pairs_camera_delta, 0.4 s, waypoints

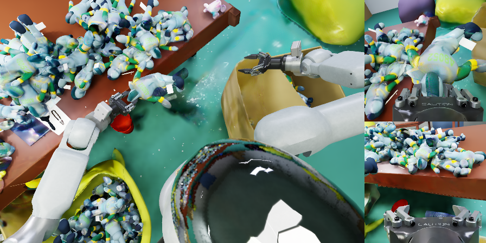R 281 -271 910, -80 -16 58, 45 -80 40, 88. L -212 -115 848, 38 -52 76, 75 66 8, 43. Camera 1233, 0 -29 -96

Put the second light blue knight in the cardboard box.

R: position x=-135 y=-8 z=-15 rotation rx=+7.2 ry=-1.5 rz=-27.1 grip=-1 | L: position x=+0 y=+0 z=+0 rotation rx=+0.0 ry=+0.1 rz=+0.0 grip=-23
